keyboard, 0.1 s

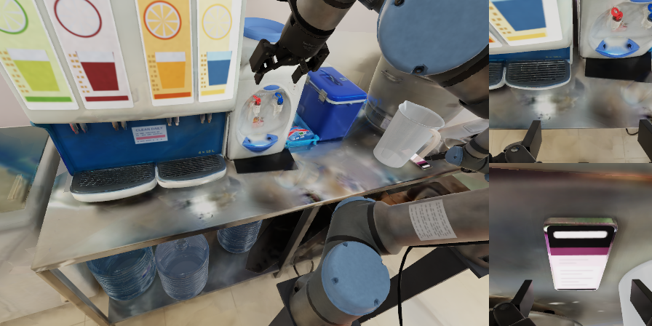R 1052 701 892, -24 79 56, -92 0 -39, 87. L 98 228 509, -16 88 45, 95 1 32, 87. Camera 765, 9 69 72, 99 -12 0

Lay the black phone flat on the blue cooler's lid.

R> f1 w1 x1
